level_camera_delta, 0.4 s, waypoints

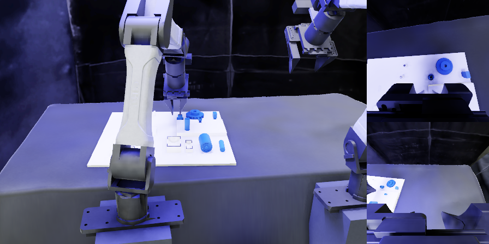R 346 232 966, -10 71 69, 99 1 14, 74. L -23 388 1033, 2 86 51, 100 1 -5, 21. Camera 441, 0 38 93, 100 0 0

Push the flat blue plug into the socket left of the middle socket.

R500500500500500500500 L510487515506499498499
